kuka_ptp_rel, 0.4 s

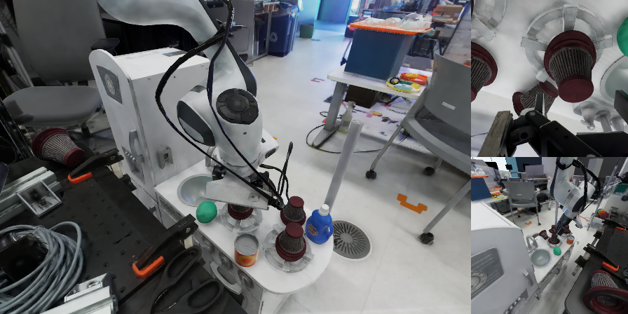R joints 25 67 -26 -101 109 149 -120, 602 -11 122, 32 23 -92, -56 83 1, 78. Camera 232 -334 595, 59 56 -59, 70 -71 3

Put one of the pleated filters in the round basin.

PTP_REL {A1 -0.56, A2 3.16, A3 0.78, A4 3.61, A5 0.37, A6 0.52, A7 0.74}
GRIP(78.3)
